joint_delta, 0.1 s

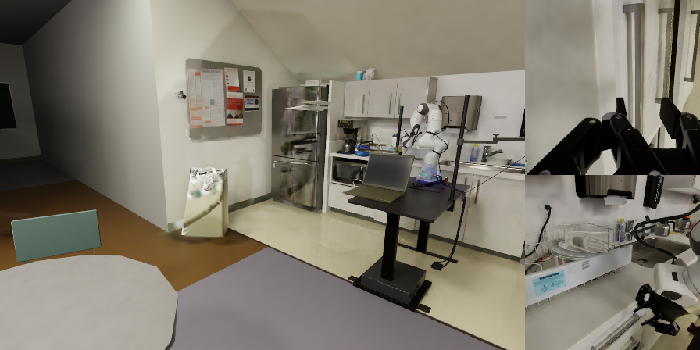R joints 26 10 28 -143 -78 149 36, 327 383 18, 53 -2 -85, -85 6 -53, 39. Camera -3007 -694 587, 71 67 -23, 69 -73 0

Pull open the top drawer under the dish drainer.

R595647481549258313755499
